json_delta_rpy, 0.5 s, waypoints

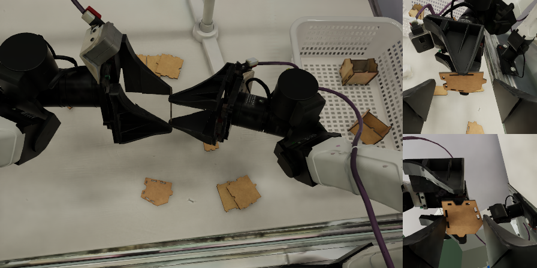R 274 -8 188, 31 94 -12, -35 -1 -94, 51. L 273 13 203, 1 -100 0, -94 -1 34, 80. Camera 21 5 719, 37 -9 -93, -2 -100 9

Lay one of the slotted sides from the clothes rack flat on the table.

{"right": {"position": {"x": 0.1, "y": 0.0, "z": 0.6}, "rotation": {"roll": 0.1, "pitch": -0.2, "yaw": 0.0}, "grip": 0.48}, "left": {"position": {"x": -3.0, "y": 26.5, "z": 7.9}, "rotation": {"roll": -1.9, "pitch": -0.9, "yaw": 0.1}}}
